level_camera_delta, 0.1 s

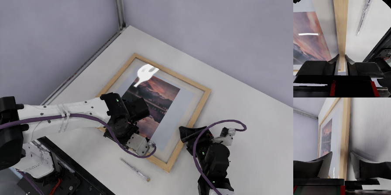R 159 715 207, -8 45 89, 54 77 -34, 67. L -114 703 194, 1 99 -11, -52 -9 -85, 21. Camera 756, 0 89 45, 100 0 0

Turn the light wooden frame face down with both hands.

R495499501498500499502 L497481500495500502487
